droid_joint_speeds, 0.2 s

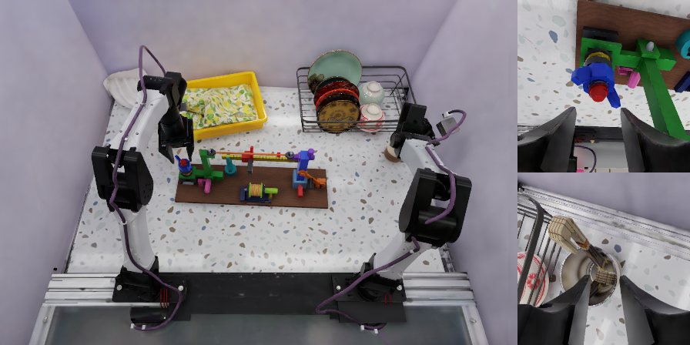R joints -14 99 66 -12 34 47, 416 -481 119, 43 -68 -59, -90 -35 -26, 30. L joints -9 119 113 -85 0 -17, 354 235 141, -2 -1 -100, 13 -99 1, 47. Camera -159 8 966, 49 -1 -87, 0 -100 1

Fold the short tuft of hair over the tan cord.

[-0.04, 0.01, 0.02, 0.00, -0.03, -0.03, 0.69, 0.00, 0.00, 0.00, 0.00, 0.00, 0.00, 0.45]
